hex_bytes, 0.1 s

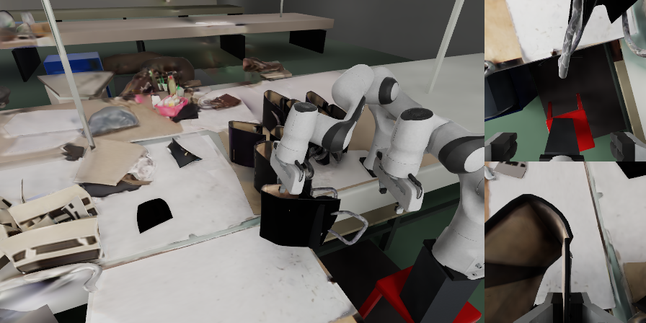R 130 588 779, -20 98 -10, -23 5 97, 3. L 454 566 693, 4 100 2, -10 -2 99, 78. Camera 867, 0 53 85, 100 0 0

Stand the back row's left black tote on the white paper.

7DD8078947F88007FCFFF800800800800800800017
